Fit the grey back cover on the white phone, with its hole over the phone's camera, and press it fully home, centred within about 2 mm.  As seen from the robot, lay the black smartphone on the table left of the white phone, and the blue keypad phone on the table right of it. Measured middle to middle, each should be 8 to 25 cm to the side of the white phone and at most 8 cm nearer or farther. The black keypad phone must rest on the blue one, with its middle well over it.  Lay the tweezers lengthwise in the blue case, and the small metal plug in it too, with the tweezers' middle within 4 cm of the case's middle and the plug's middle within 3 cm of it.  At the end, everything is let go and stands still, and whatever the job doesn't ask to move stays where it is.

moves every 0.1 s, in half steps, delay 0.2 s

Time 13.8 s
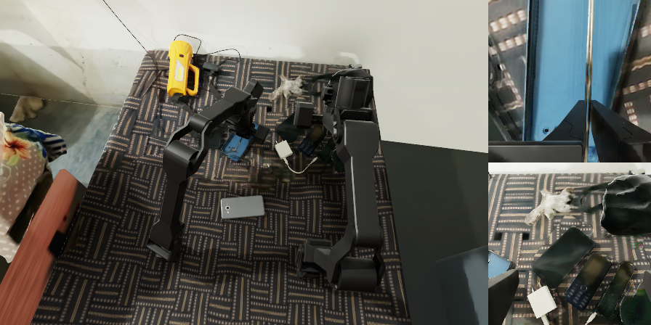C560 R556646374506565576600500492085 L499708398506598520589503455002

L498526507
L501518504
L503512503
L503508501500500500521
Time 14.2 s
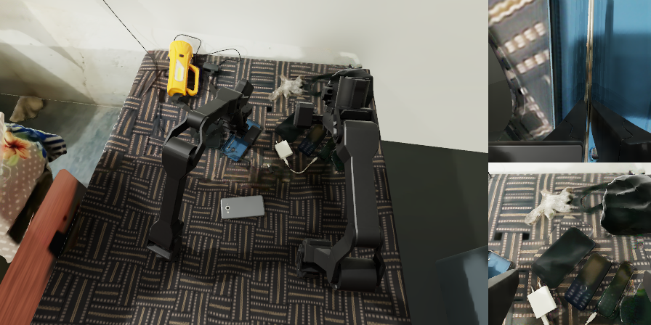C560 R556646374506565576600500492085 L496713402508598519584504446002

L500502500500498500521
L500502500500500500514
hold
hold
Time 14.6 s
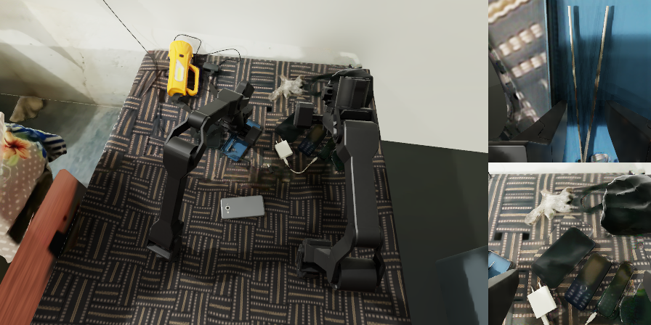C560 R556646374506565576600500492085 L496714402508598519584504447024

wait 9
L500484496500498500500
L500472489
L520470469497478497500
L541474450493462492500
